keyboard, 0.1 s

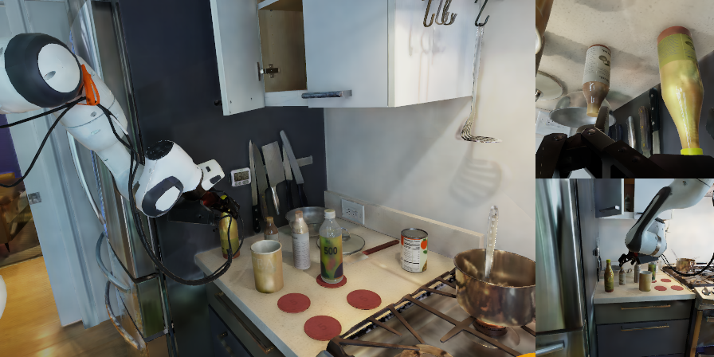R -166 369 1020, 30 74 60, -90 0 44, 88. Camera 565, -2 25 97, 100 9 0

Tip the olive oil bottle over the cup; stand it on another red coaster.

> a6 f2 w8 q1
